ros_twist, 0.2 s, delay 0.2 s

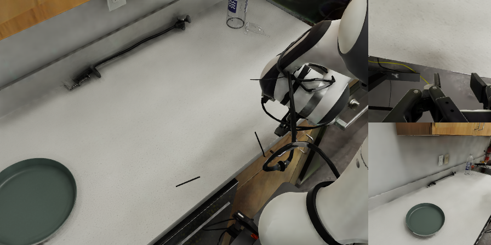R 283 -388 251, 24 -1 -97, 8 -100 3, 46. Camera 41 302 1113, 42 -46 -78, -74 -67 0

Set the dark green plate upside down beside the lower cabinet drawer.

twist: {linear: {x: 0.089, y: 0.082, z: 0.036}, angular: {x: -0.03, y: 0.09, z: 0.37}}
gripper: {position: 0.046}
